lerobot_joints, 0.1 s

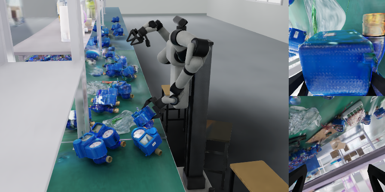R joints 47 67 127 -141 26 -39 -86, 278 -264 428, 78 0 -62, 34 84 43, 89. L joints -60 94 -122 -131 -46 25 15, 216 222 105, 69 -27 -67, -56 38 -73, 73. Camera 403 1860 814, -10 -93 -34, -99 10 0
{"right_j1.pos": 47.5, "right_j2.pos": 67.3, "right_j3.pos": 126.5, "right_j4.pos": -141.3, "right_j5.pos": 26.3, "right_j6.pos": -39.4, "right_j7.pos": -85.5, "right_grip.pos": 99, "left_j1.pos": -59.9, "left_j2.pos": 94.5, "left_j3.pos": -121.9, "left_j4.pos": -131.2, "left_j5.pos": -45.9, "left_j6.pos": 25.5, "left_j7.pos": 15.1, "left_grip.pos": 81}

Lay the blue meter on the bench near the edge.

{"right_j1.pos": 47.5, "right_j2.pos": 67.3, "right_j3.pos": 126.5, "right_j4.pos": -141.3, "right_j5.pos": 26.3, "right_j6.pos": -39.4, "right_j7.pos": -85.5, "right_grip.pos": 99, "left_j1.pos": -57.3, "left_j2.pos": 92.9, "left_j3.pos": -122.5, "left_j4.pos": -129.7, "left_j5.pos": -45.7, "left_j6.pos": 27.2, "left_j7.pos": 17.0, "left_grip.pos": 35}
